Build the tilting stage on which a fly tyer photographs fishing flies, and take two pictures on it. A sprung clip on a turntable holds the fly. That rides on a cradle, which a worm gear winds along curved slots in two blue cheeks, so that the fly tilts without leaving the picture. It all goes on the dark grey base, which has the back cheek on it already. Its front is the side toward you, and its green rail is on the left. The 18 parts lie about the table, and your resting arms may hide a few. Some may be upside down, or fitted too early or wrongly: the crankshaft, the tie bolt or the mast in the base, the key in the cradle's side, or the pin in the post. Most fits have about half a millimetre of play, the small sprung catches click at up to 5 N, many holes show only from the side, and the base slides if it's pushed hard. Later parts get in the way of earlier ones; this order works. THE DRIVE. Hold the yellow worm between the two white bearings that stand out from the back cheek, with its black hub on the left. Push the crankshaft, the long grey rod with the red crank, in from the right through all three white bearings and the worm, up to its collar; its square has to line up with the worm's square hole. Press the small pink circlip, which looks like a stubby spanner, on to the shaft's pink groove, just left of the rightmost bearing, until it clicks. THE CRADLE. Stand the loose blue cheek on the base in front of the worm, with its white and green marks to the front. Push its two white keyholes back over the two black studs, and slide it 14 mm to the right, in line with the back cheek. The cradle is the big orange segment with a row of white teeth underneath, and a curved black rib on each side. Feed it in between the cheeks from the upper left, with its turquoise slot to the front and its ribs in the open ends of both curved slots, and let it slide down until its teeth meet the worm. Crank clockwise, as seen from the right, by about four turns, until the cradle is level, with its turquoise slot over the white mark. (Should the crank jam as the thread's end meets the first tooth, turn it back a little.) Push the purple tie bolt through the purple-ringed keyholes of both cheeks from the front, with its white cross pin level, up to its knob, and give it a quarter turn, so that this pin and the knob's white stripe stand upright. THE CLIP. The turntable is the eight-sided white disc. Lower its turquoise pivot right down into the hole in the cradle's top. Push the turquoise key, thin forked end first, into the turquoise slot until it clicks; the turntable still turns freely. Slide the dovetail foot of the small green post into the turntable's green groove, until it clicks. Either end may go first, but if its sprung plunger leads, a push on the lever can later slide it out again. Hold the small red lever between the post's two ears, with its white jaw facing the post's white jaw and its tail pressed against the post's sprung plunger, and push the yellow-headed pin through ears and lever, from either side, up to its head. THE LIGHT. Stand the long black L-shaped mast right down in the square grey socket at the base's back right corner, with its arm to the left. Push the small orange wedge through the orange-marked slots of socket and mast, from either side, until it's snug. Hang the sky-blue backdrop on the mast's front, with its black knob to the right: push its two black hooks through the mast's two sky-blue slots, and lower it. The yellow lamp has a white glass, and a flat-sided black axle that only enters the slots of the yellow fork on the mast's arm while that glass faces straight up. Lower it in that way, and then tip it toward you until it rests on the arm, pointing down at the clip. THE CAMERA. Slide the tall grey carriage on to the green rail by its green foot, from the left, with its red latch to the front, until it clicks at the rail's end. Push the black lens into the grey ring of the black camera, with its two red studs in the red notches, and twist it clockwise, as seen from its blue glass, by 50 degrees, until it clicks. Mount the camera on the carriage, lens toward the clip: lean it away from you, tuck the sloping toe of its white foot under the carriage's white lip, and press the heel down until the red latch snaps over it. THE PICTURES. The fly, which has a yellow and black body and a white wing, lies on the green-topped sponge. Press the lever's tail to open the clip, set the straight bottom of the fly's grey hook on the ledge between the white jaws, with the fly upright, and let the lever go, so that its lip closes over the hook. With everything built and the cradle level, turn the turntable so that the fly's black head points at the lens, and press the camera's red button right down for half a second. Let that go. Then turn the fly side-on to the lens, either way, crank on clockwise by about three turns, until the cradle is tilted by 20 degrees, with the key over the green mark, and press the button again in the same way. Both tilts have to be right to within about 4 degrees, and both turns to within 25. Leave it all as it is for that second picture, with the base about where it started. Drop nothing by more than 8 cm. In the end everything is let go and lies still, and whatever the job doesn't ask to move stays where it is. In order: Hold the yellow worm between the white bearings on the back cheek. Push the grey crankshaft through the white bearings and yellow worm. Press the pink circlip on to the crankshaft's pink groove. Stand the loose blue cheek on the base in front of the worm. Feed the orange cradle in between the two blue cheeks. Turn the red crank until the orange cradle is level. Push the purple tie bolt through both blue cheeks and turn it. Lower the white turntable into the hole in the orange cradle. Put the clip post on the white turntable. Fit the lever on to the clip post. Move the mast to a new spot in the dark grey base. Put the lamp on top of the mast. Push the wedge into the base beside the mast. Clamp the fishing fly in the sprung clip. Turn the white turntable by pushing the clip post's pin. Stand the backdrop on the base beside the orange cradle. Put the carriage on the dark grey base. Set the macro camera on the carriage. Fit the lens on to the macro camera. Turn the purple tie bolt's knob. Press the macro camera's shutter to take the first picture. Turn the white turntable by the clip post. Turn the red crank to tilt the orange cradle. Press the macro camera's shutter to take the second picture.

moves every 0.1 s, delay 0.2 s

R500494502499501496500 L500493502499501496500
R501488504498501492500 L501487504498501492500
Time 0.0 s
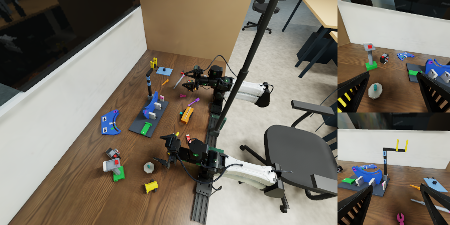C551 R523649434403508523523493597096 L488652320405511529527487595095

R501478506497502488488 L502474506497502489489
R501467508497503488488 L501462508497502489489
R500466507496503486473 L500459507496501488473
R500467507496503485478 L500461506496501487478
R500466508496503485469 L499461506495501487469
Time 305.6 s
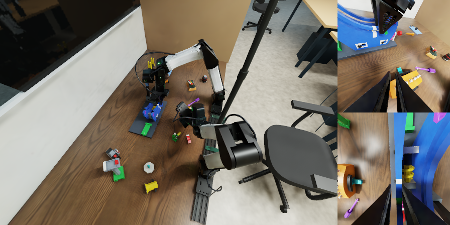C551 R489673404493598482405499532021 L519671384456549575574471561012

R494474503498500505500
R493483503498500504500
R494490502498500503500
R495493502498500502500
R495494502498501502500
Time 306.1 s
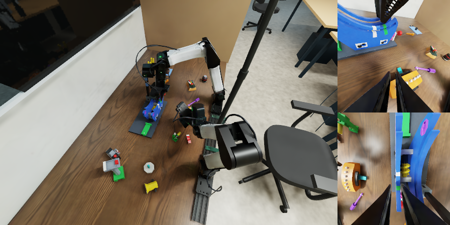C551 R489666404491598482405497531021 L519671384456549575574471561012

R495494502498501502500
R496495501
R497496500
R499498499
hold
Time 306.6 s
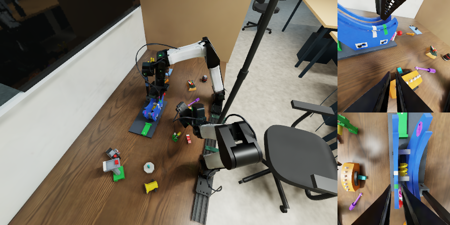C551 R488664405489598481405496532021 L519671384456549575574471561012

hold
hold
R507496509501504501500 L502501502497503501500
R514492517501508502500 L505501504494506502500
R524487525502513502500 L507500508490509504500
R528485528502517503500 L508495514490512506500
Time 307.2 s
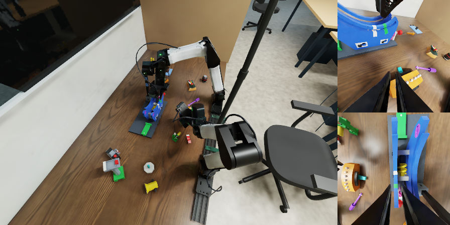C551 R490663407488597481406496534021 L519672383457553573574474562012

R523490523503516502500 L508494514492511506500
R524492525503518501500 L510497513490513506511
R525494527504521501500 L511499513488515506511
R521498524504518500500 L509497512491513505506
R521495525504520502500 L510496514491515505511
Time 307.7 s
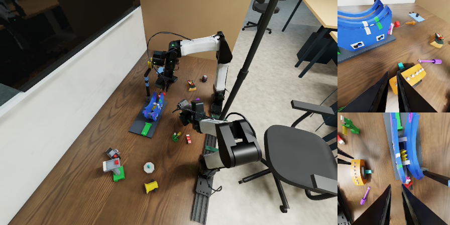C551 R500655416480597484415490551021 L521673386462562569582488556022

R524495527504522501500 L512498513488517505510
R520499523503518500500 L510497512491514504505
R521497524503519501500 L511496514492515504510
R526499526503521500500 L512497514489517504510
R530497532504525501500 L513497515487520504515
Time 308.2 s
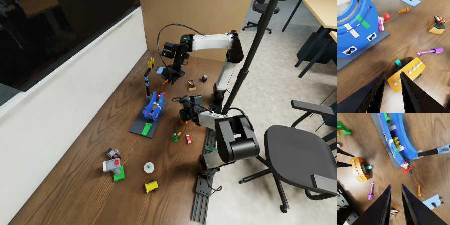C551 R507649424471595491428485568021 L523672389469570564590500543036

R530494533504526502500 L514495517488522504511
R531497533504527501500 L515494517488523504515
R532500533504527500500 L515495516488523503510
R532502533503527500500 L515494517489524502514
R532502534503527500500 L515494517489524502510
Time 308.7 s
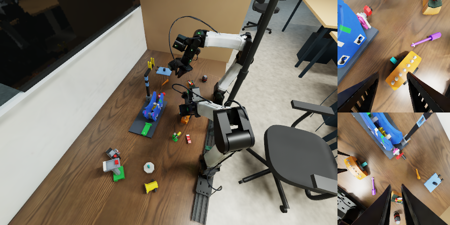C551 R518643436463593505454477586021 L527672393481582553597510520060

R532503533503527500500 L516494517489524501508
R532504533503527500500 L516495517490525500500
R533505533503527500500 L516496517491525499500
R533505534503527500500 L517497516491525498500
R533506534503526501500 L517501516491525498500
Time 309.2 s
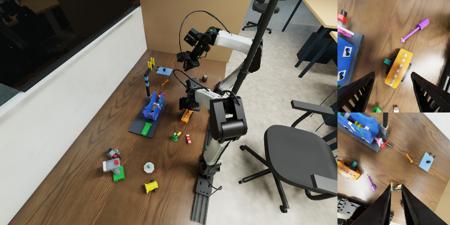C551 R529640448461590520486472595021 L531671397493591540599512491072

R531506532503524501500 L516503516492524497500
R523507524502518500500 L513504513495519497500
R518507521501515499500 L511506510497516497500
R516508520501513499500 L510507508497513497500
R515508519501512499500 L509508508497512497500
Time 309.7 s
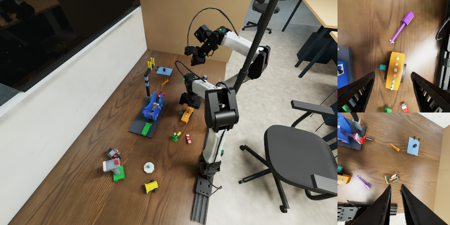C551 R540638459463587533513469594021 L534673402503596529594507466072

R514508515501510499500 L508508507497510497500
R510508512500508498500 L508506506498508497500
R509509510500506498500 L507506505499505497500
R508509510500506498500 L507507505500504497500
R508508510500505498500 L507508505500503497500
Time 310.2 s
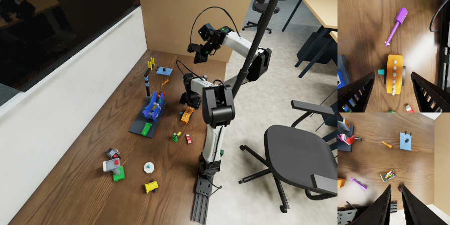C551 R545637464466586539524468592021 L535676403507597525590504457072

R507508510500505498500 L507510506500503498500
R507508509500504498500 L507511506499503498500
R505508507500503498500 L507511504499503498500
R503508505 L506507504500502498500
R501508504 L506504504
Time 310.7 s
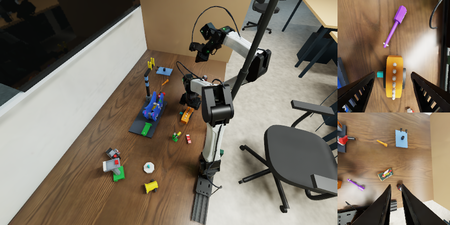C551 R547637467468585542530467590021 L536678404508597524590503456072

R500508503 L506504502
R500508503 L506504502
R500508503 L506504501
R501509502 L505504501
R501507502 L504503500
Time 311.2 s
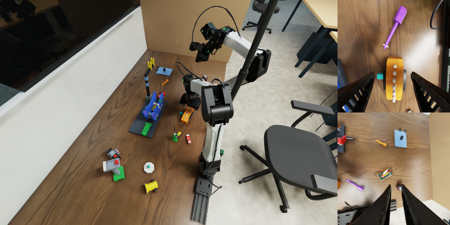C551 R547637467468585542530467590021 L536679405509596525589504455072

R501504502 L502502500
R501502502
hold
hold
hold
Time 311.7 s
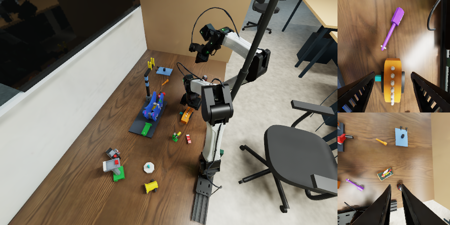C551 R547639467469586541530468590021 L537679405510596525589502455072

L500506501
L501511503
L502516502
L502518500
L502518500
L502518500
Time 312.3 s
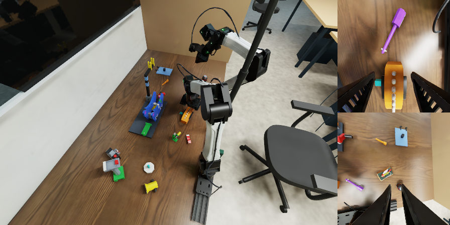C551 R547639467469586541530468590021 L537683407510596526589503454072

L502516499
L502514498
L501511498
L501510498
L500508497
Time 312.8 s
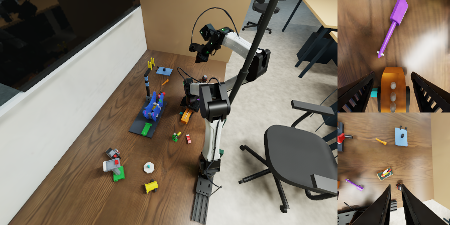C551 R547639468470586541530468590021 L538689408510596526588503453072

L500505497
L499503497
L499503497
L499502497
L499502497499498500475
L499502498499498500475
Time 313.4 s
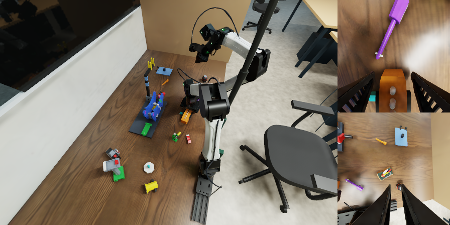C551 R547639468470586541530468590021 L538690408510596525588503453072

L499502498499499500487
hold
hold
hold
L499501499499500500481
L499501499499500500481
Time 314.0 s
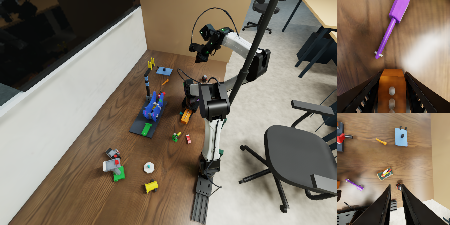C551 R547639468470586541530468590021 L538690408511596525589502454048

L499501499499500500488
L499501499499500500488
L500501499499500500488
L500493499
L500486500
L499476501
L499467505
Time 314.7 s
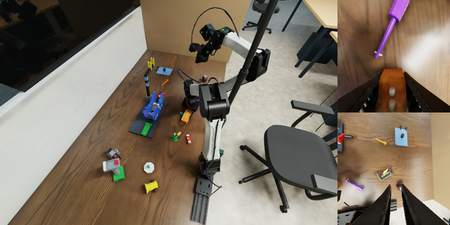C551 R547639468470586541530468590021 L539690407511597523589501454041

L498462511506500501490
L497458517509500501490
L497461519511500502490
L498464518511500502490
L498467516510500502490
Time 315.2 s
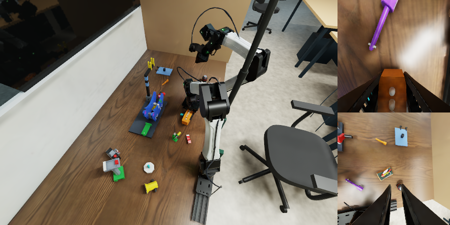C551 R547639468470586541530468590021 L539688404512598516589497454041

L497467516510500502490
L497467517511500502490
L497467517511500502490
L497469514509500501490
L498476511507500501490
L499488505504500501490
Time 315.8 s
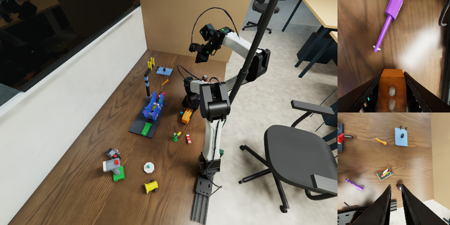C551 R547639468470586541530468590021 L539683406511597521589500454041

hold
L500503498
L500503498
L500503498
L500503498
L500503498
L500503498
L500503498
L500502498
L501502499
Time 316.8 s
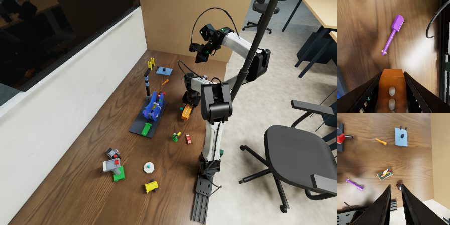C551 R547639468470586541530468590021 L538679408510596524589502454041

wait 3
L493500497500497496490
L487499494500494493490
L480498490501489488490
L474495488502486485490
L474492487502484482490
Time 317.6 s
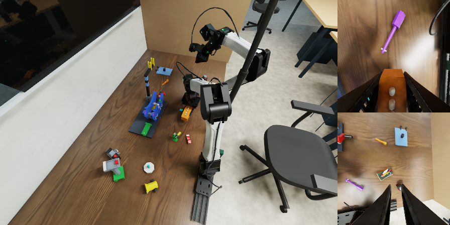C551 R547639468470586541530468590021 L535680406513596524591498459041

L477490488503483481490
L482490488503483479490
L485490488502483478490
R493500492500497503500 L487488488502483478490
R487501484501494506500 L488487488502482477490
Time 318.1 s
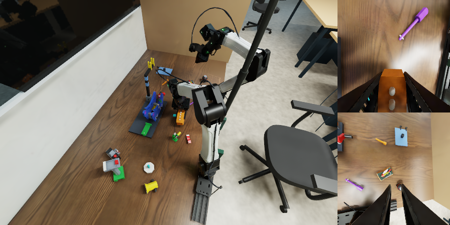C551 R547639468470586541530468590021 L522679400524592530596481482041

R480500473502490510500 L490486488502482477490
R474497465502487514500 L491485489502482478490
R479497471500490512500 L497486493502488482490
R478498469498489513500 L497485493502487482490
R474499466498487515500 L496483492502486480490
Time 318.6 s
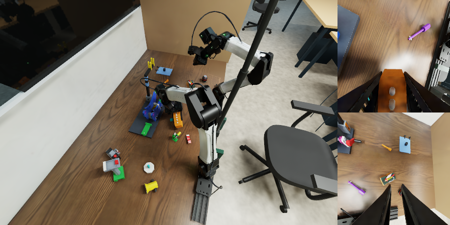C551 R541640460457580541522465591021 L514677395534586537592462504041

R471499460497484517510 L491481490502483478490
R472498459497483518510 L490479490503481477490
R473499459496482517510 L490476492504481477490
R474499458495481516506 L492475493503481476490
R475499458495480515508 L493474493503481476490
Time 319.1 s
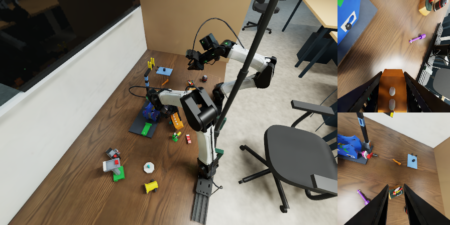C551 R530639449434567533511466593033 L508673389541580544580445524041

R475499458495479514505 L492474494504481476490
R476500458495479514508 L490472495505481476490
R477500458495478513506 L490471495505481476490
R478501457495478512508 L489470496505481476490
R478500456496478512505 L488469497505481476490
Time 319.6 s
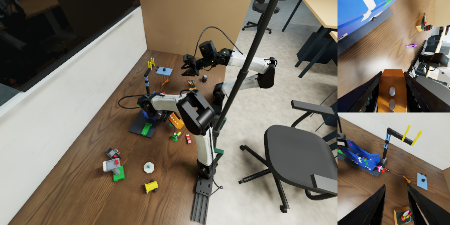C551 R519639436415551513494466594046 L502669383546571554557430543041

R479501456496477512507 L486468498505481476490
R480502457495477511505 L484467499506481477490
R480505458495476509508 L482468500506480477490
R481506456496476508506 L481469500506480476490
R482505456496475508508 L479470500506480475490
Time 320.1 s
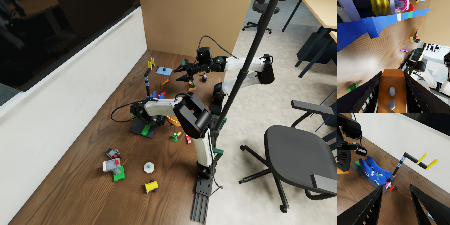C551 R508637423406531489477462590058 L497664379547561564528421555041

R482505455497475508505 L478470501506481475490
R483505456497474508505 L476474501506481474490
R484506455498474507500 L474478501506481473490
R485507456498474506500 L471484501506481472490
R485505456499473507500 L469488501505481471490
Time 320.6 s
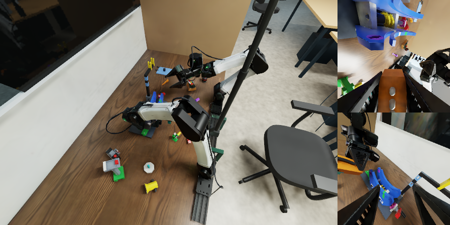C551 R497638410409516463460459582067 L489657376542551575497418558041

R484502456500473508500 L466492501505481471490
R483496456500473510500 L463493502506481471490
R483491456500473512500 L459495502506481471490
R483492457500473511500 L457498501506481470490
R485494459500474509500 L458499501506483471490
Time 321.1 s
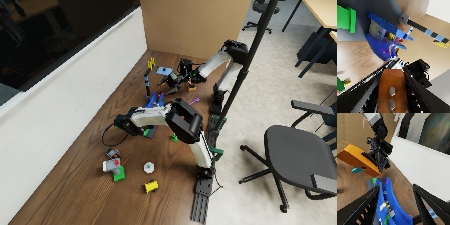C551 R488641396422505438443452567067 L476658374535543583465424554041

R489494463500477508500 L463498501506486473490
R493494468500480507500 L470497501506489476490
R495494471500482506500 L475496501507491481490
R496495474500484505500 L480495501507493484490
R497495477500486504500 L483494501507495486490
